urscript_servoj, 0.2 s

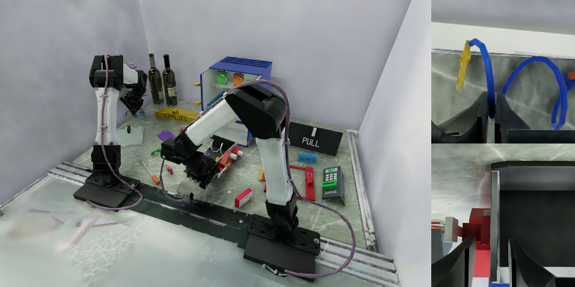R joints 82 106 61 -47 31 -86, 158 -28 53, 50 -10 -86, 22 98 1, 21. L joints 18 125 91 -30 -38 -70, 444 543 46, 13 68 -72, 97 5 22, 4. Camera -447 -266 627, 77 29 -58, 35 -94 0
servoj([1.4275, 1.8444, 1.0652, -0.8214, 0.5330, -1.4935]) # right
rq_move(193) # right
servoj([0.3167, 2.1848, 1.5878, -0.5251, -0.6615, -1.2149]) # left
rq_move(243) # left

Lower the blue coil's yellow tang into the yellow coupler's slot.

servoj([1.4438, 1.8301, 1.0961, -0.8768, 0.5325, -1.4749]) # right
rq_move(195) # right
servoj([0.3161, 2.1653, 1.6065, -0.5635, -0.6619, -1.2158]) # left
rq_move(255) # left
